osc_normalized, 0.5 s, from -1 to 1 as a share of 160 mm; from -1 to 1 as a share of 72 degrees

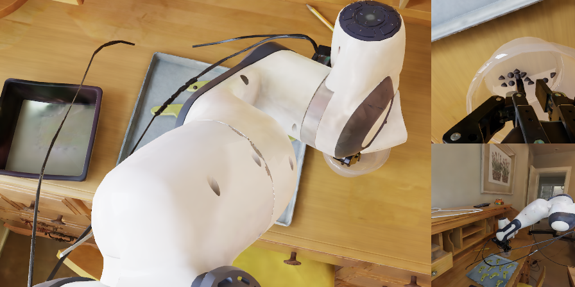R 653 -231 17, -8 -21 -98, 88 -47 3, 16. Camera 323 -14 843, 36 3 -93, 8 -100 0

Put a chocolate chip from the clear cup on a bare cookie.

[-0.001, 0.001, -0.003, 0.001, -0.001, -0.002, 0.61]
